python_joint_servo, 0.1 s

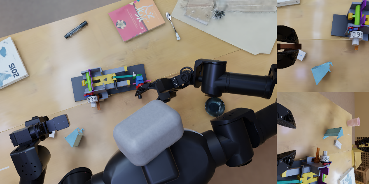R joints -17 -69 50 -137 -31 24 33, 245 -36 159, 0 80 -61, 100 0 0, 55. L joints 31 50 20 -148 -42 31 -97, 283 339 194, 17 -6 -98, -98 4 -17, 15. Camera 96 24 1403, 15 -6 -99, -35 -94 0
right.servo_j([-0.294, -1.211, 0.866, -2.390, -0.538, 0.417, 0.573])
right.gripper.move(0.055)
left.servo_j([0.535, 0.870, 0.356, -2.580, -0.739, 0.549, -1.700])
left.gripper.move(0.015)

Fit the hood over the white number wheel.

left.servo_j([0.515, 0.860, 0.339, -2.552, -0.676, 0.537, -1.684])
left.gripper.move(0.000)
